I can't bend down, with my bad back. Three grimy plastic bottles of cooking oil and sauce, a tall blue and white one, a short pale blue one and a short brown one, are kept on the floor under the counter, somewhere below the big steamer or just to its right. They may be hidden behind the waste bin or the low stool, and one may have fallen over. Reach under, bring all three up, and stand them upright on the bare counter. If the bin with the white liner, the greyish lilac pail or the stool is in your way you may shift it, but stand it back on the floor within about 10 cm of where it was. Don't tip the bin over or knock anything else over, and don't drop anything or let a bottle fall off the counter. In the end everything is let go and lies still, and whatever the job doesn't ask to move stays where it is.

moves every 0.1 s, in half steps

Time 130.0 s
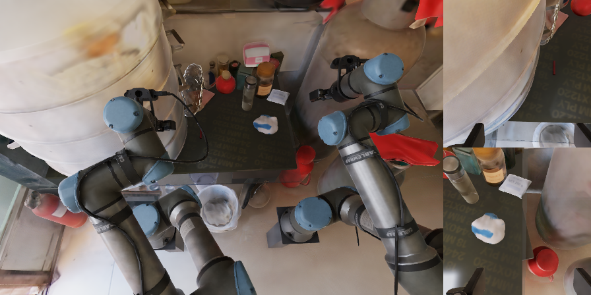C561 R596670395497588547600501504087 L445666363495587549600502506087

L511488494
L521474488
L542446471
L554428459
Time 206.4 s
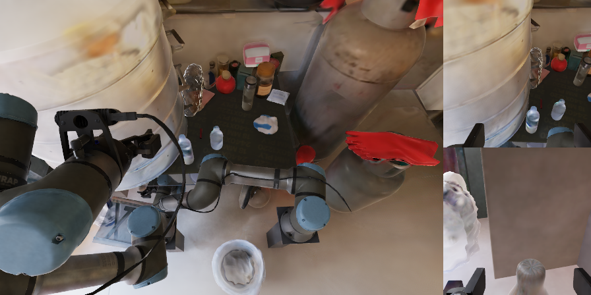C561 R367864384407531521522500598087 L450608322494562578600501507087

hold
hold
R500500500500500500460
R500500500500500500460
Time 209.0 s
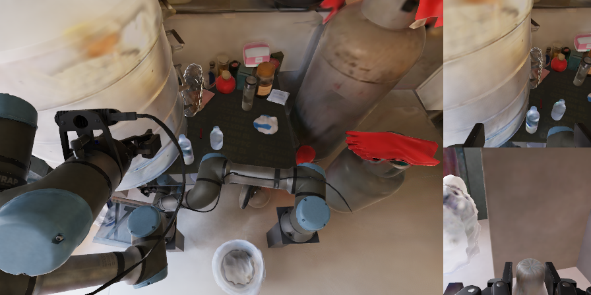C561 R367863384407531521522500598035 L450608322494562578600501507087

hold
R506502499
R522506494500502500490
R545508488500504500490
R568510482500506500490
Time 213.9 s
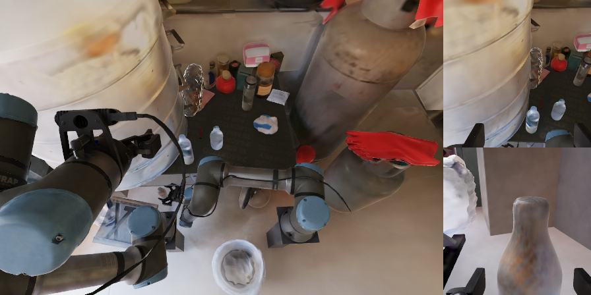C561 R399879378407521531531500595087 L450608322494562578600501507087

R503504496
R503504496
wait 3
R500502498500500500460
R500502500500500500460
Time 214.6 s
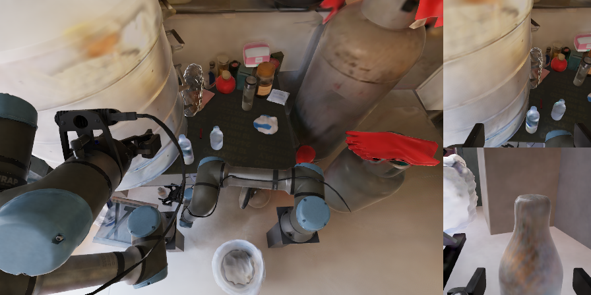C561 R399880377407521530531500595086 L450608322494562578600501507087

R500500500500500500460
R500500500500500500460
R500500500500500500460
R500500500500500500460
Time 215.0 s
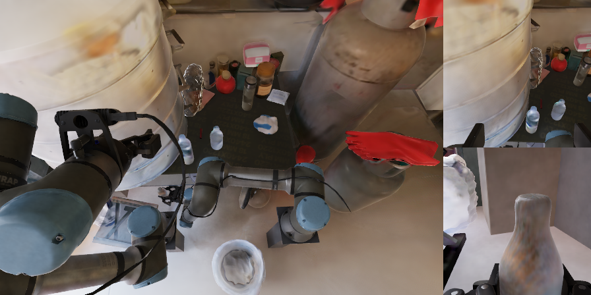C561 R399880377407521530531500595056 L450608322494562578600501507087

R500500500500500500460
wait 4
R507484495
R512468488
R528432471
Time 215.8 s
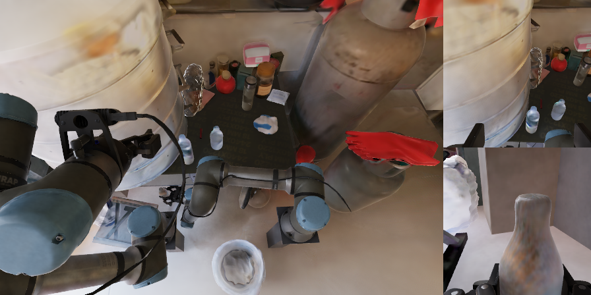C561 R402877376407522530531500595056 L450608322494562578600501507087

R537408456
R549396444500498502490
R550400442
R552402443498496502490
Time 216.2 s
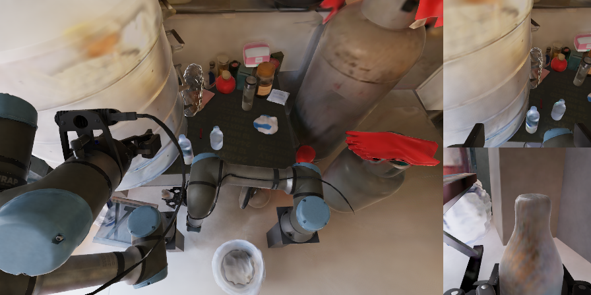C561 R411860366407522529530500595056 L450608322494562578600501507087

R554402443
R554402443
R554402443
R553400445500498502490
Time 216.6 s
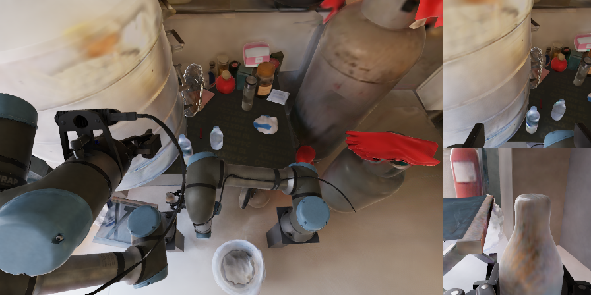C561 R422843356407522528529501596056 L450608322494562578600501507087

R553400445
R553398447498496502490
R553398447
R552396451
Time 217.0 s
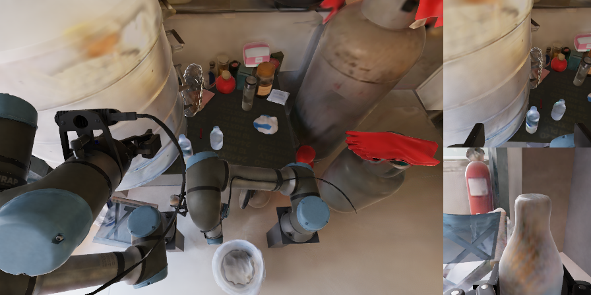C561 R433826346406522526527502596056 L450608322494562578600501507087

R552396451500498502490
R551394455
R551392457498496502490
R548390460
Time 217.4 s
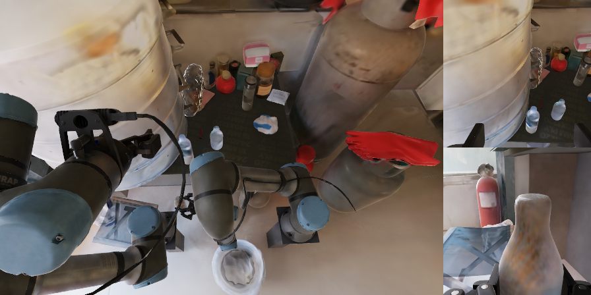C561 R443807338406522525526502597056 L450608322494562578600501507087

R547390464
R547388468500498502490
R546386474
R544384482498496502490
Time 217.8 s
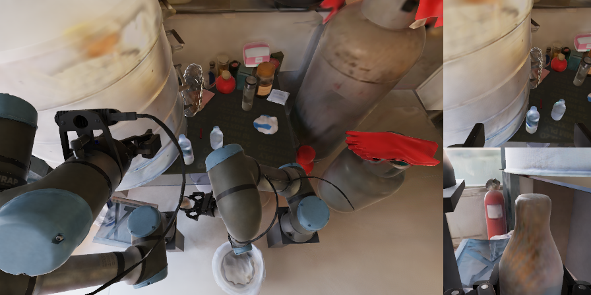C561 R452787332405522523524502597056 L450608322494562578600501507087

R543384486
R542382496
R540382502
R537382517498498502490
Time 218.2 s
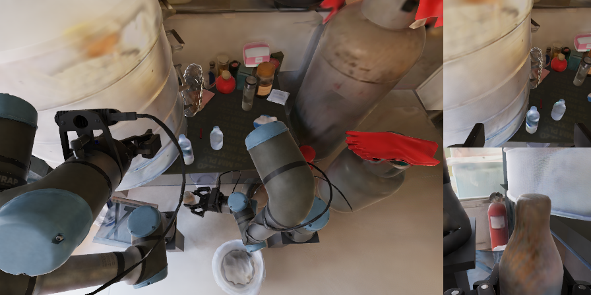C561 R460766332405522522523503597056 L450608322494562578600501507087

R538384526
R537388542498496502490
R538390548
R531410551
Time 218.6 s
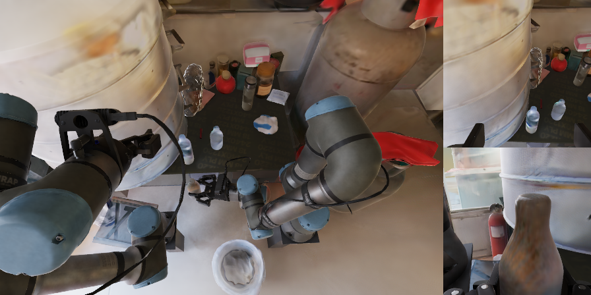C561 R466748338405522520521504598056 L450608322494562578600501507087

R524428545
R513464529
R504482513
hold
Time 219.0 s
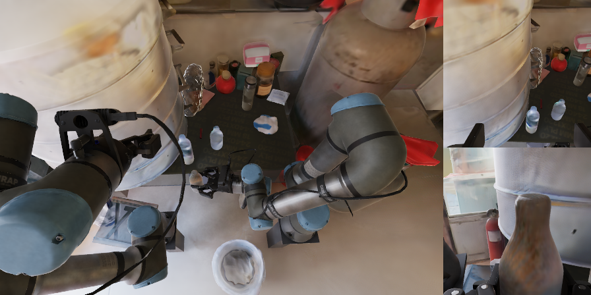C561 R469740344405522520521504598056 L450608322494562578600501507087

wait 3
R502500511
R511506539500504500490
R524514576502510500490
R540520609504514499490
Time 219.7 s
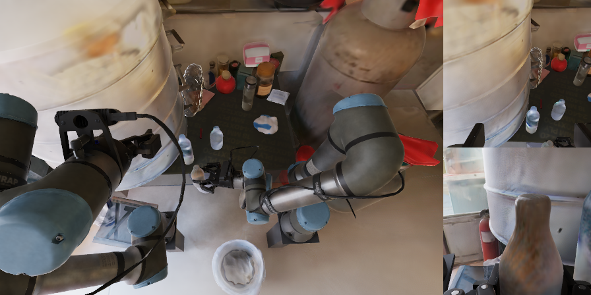C561 R472741353405522524525504597056 L450608322494562578600501507087

R555524627504516499490
R567526631504518499490
R571524619504516501490
R563520597504514501490
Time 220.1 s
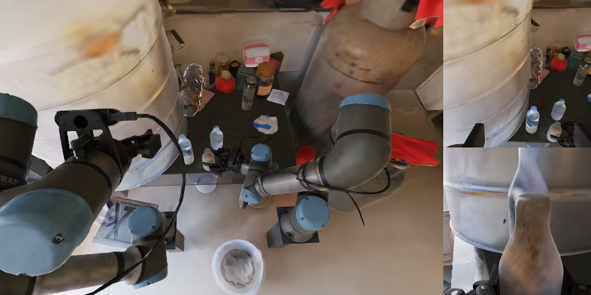C561 R484745375408521534535501594056 L450608322494562578600501507087

R545512563502508500490
R519506526
R505500505
hold
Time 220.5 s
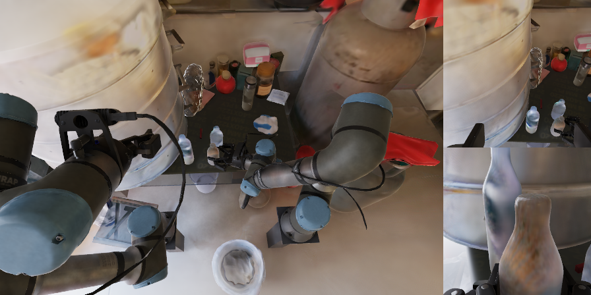C561 R488746381409521536537501593056 L450608322494562578600501507087

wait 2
R500502500
R500504500
R500506500
R502506500
R502508500
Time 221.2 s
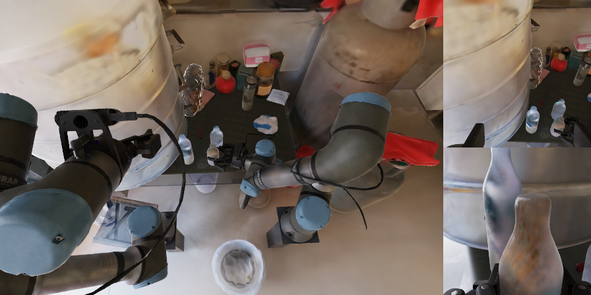C561 R488747381409521536537501593056 L450608322494562578600501507087

R500508500
R500508500
R500506500
R502506500
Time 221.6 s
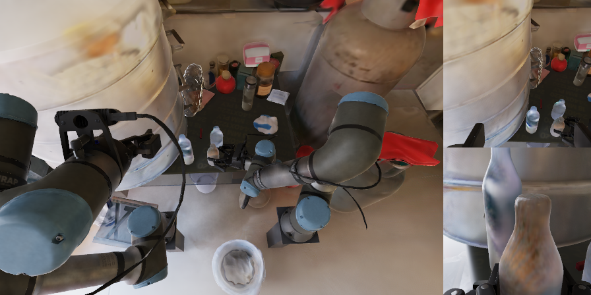C561 R488748381409521536537500593056 L450608322494562578600501507087

R500508500
R500508500
R500508500
R502506500
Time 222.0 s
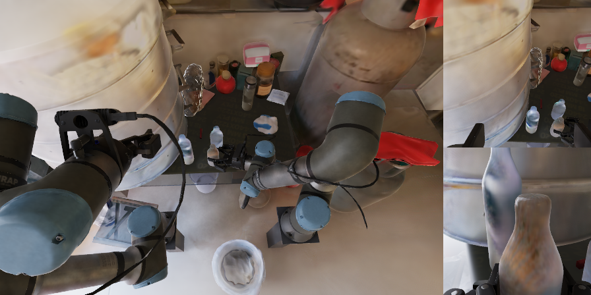C561 R488749381409521536537500593056 L450608322494562578600501507087

R502506500
R500506500
R500508500
R500508500
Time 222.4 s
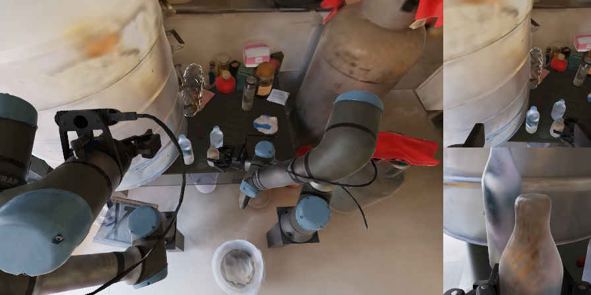C561 R487750381409521536537500593056 L450608322494562578600501507087

R502508500
R500500500
hold
R500498500
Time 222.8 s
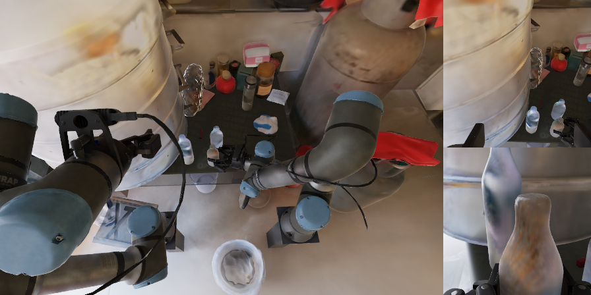C561 R487750381409521536537501593056 L450608322494562578600501507087

hold
R498498500502500502532
R500496500502500502532
R500498500500500500532
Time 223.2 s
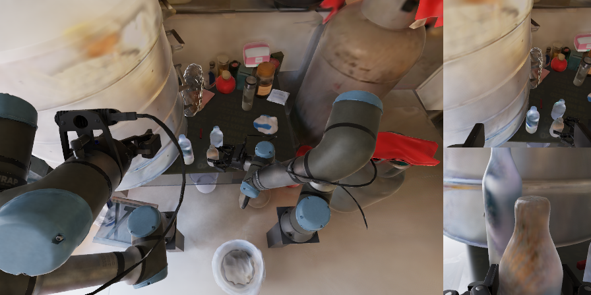C561 R487749381409520536537500593063 L450608322494562578600501507087

R502498500498500498524
R526468491500500500513
R555438478
R577416470
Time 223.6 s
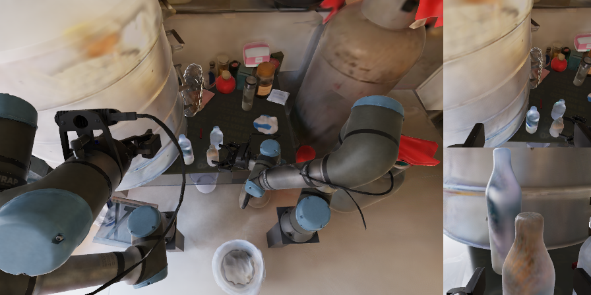C561 R493743379409521536537501593087 L450608322494562578600501507087

R577418470
R548448481
R520478492
hold
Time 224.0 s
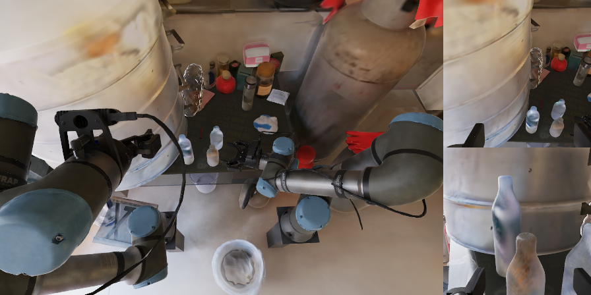C561 R501734375409520536537500593087 L450608322494562578600501507087

hold
R499508494498500498500
R500522480491496492500
R502540460483494483500
R507554440477492473500
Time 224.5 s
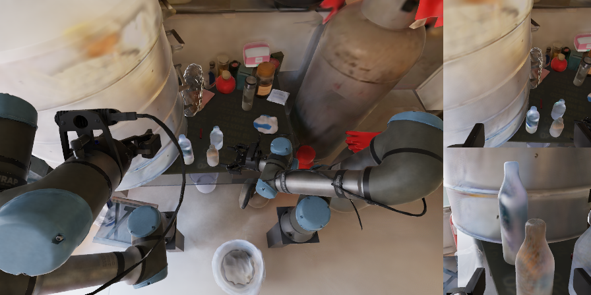C561 R502739371410530532535504594087 L450608322494562578600501507087

R514562425474490465500
R526564417473488458500
R538560416474490456500
R548552419478490455500
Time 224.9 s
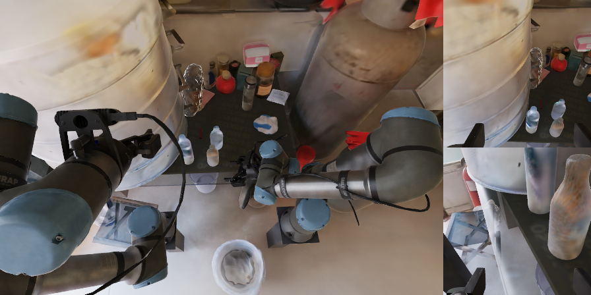C561 R507751356420557519531511594087 L450608322494562578600501507087

R554540429482492458500
R552528443485492463500
R545518458489496470500
R527510475495498481500
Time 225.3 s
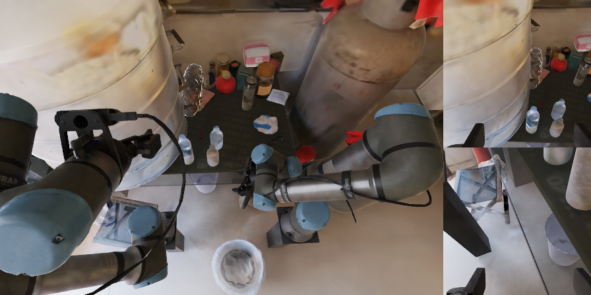C561 R516756346435575510530513595087 L450608322494562578600501507087

R512502490500498492500
hold
hold
hold
